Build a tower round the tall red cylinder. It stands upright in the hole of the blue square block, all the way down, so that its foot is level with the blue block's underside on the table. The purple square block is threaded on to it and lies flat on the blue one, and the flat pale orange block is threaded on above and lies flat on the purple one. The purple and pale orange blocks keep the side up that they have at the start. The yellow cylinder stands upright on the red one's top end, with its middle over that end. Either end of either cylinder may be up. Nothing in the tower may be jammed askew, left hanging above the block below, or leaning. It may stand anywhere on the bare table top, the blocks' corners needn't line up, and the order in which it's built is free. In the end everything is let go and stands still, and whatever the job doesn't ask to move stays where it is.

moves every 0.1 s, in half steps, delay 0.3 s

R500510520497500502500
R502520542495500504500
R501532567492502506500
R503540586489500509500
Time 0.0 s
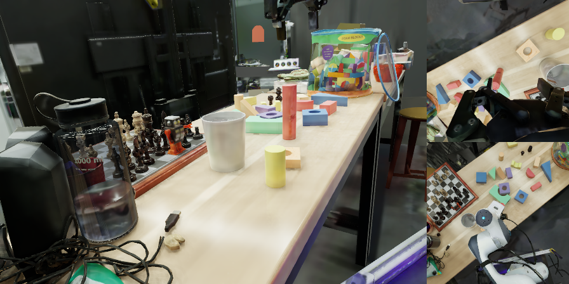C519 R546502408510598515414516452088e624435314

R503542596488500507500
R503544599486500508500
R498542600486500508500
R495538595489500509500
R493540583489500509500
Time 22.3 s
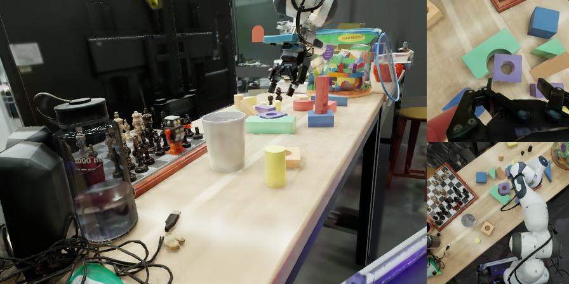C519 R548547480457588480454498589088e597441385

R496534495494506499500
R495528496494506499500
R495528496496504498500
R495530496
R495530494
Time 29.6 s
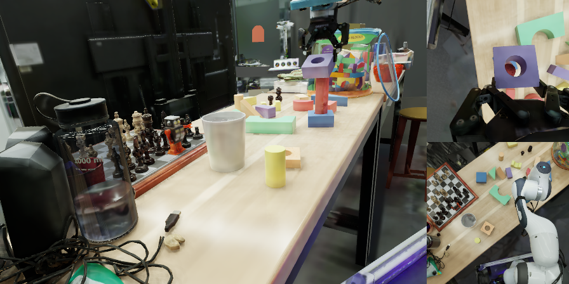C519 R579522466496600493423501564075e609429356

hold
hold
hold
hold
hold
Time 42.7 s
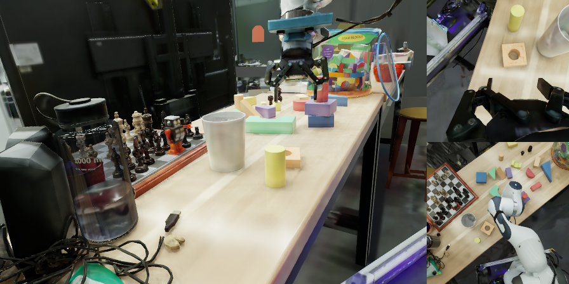C519 R543541412486589457405501531088e608428347

R457540447504496499500
R467546460503496498500
R476546473
R482538486502500499500
R485534497
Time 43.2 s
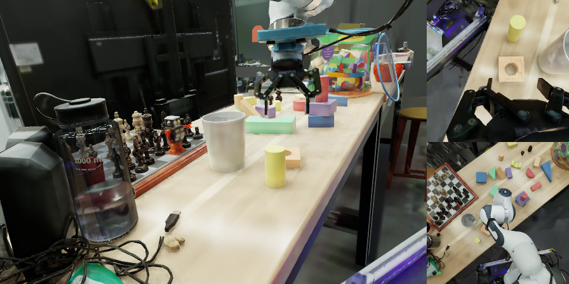C519 R536547401489590458403500525088e607428346

R487532503
R486530505
R486528505
R486526505
R486520505
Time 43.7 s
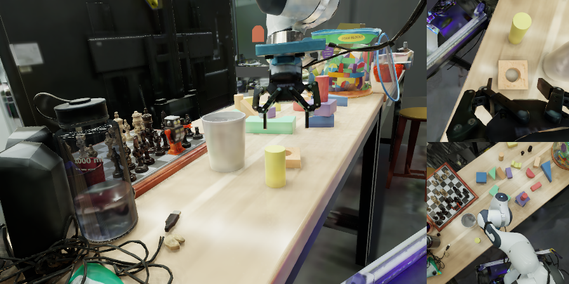C519 R536553399490591459403500525088e606428347

R486520505
R486520505
R486518505
R486514505
R486510505
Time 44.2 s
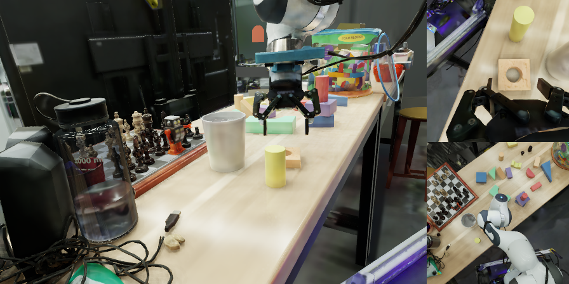C519 R535556399490591459403501525088e604428348

R488506507
R488504507
R489504506
R492502506
R494500505
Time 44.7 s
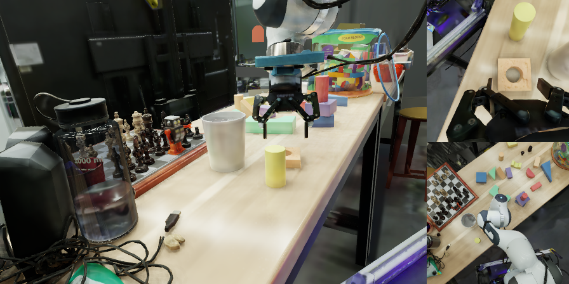C519 R535558399490591459403500525088e603429350

R495498506
R496498505
hold
hold
hold
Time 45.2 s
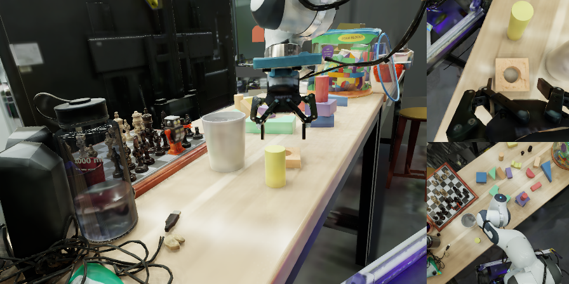C519 R534558399489591459403500525088e603429350

R504498499
R504498499
R503498498
R503498498
R503498498
R503498498
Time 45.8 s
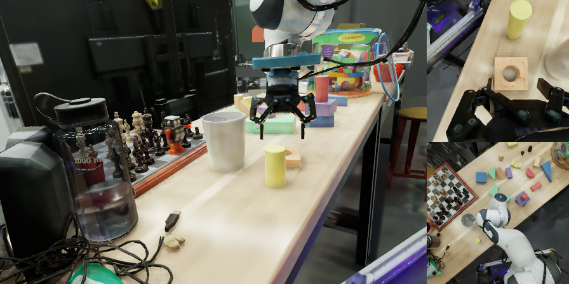C519 R534558400489591459403500525088e602429351

R502512499
R502528499
R502540499
R500550500
R500552503
R500550503
R500538503
R500528503
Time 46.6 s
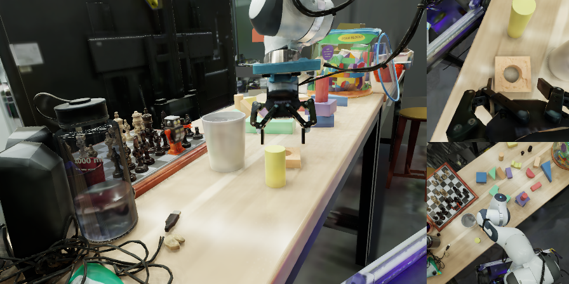C519 R534563399490590457403501525088e600429354

R501518502504502499460
R500512503506502501460
R500508503506502501460
R501508502506502501460
R501508502504502499460
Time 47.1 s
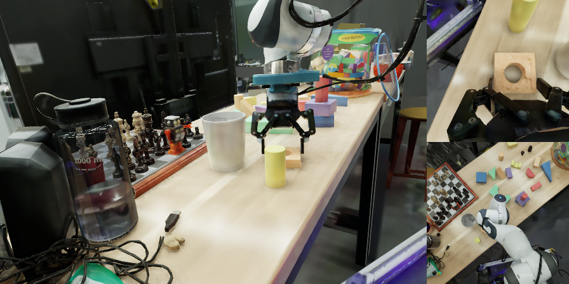C519 R534567400490590457403501525076e598430357

R503508500503500500460
R503506500503500500460
R503506500
R503506500
R503506500
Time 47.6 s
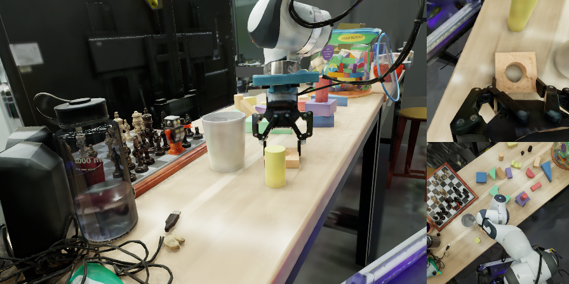C519 R533568400490590458403500525074e598430357

R502506499
R503482498
R505458496
R506412498504500499490
R506372495508500497490
R520346510512500493490
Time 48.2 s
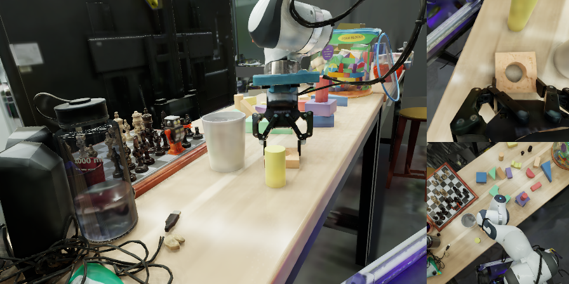C519 R533567400489590459403500525074e600430354

R534336527515500491490
R548366546515502491490
R559400561513504490490
R568430569510504490490
R569446573509502488490
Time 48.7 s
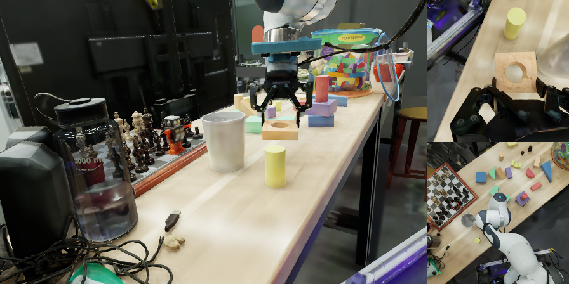C519 R534546404489594467403497524074e607428344

R566452576507500490490
R564452577507500490490
R549460553504498492490
R550460555504498492490
R553458560504496492490
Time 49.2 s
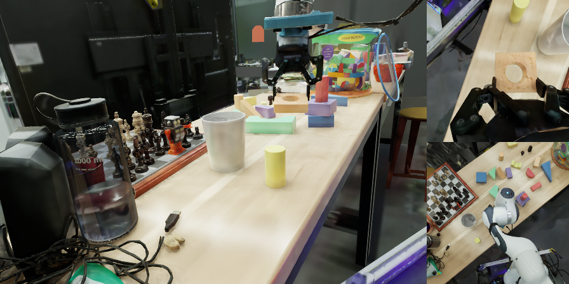C519 R544537417491597476404497526074e611428339

R560454572505496491490
R550460555504496492490
R551462557504498492490
R553462563504496492490
R562460574505496491490
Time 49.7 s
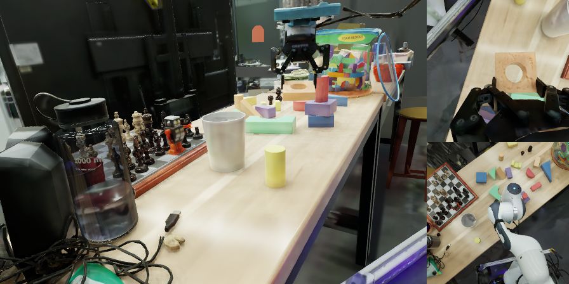C519 R552532428492598482404497526074e612428339

R551466559503498490490
R552466561503498490490
R554466564503498490490
R561460577505498491490
R551468559501498492490
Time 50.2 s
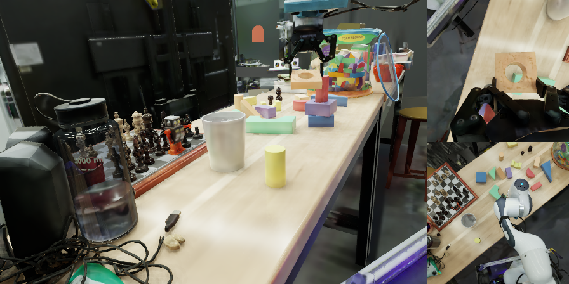C519 R559527438493599488404497526074e612428341

R553468563503498490490
R556466566503498490490
R559464573505498491490
R561466577505498491490
R558472572505498491490
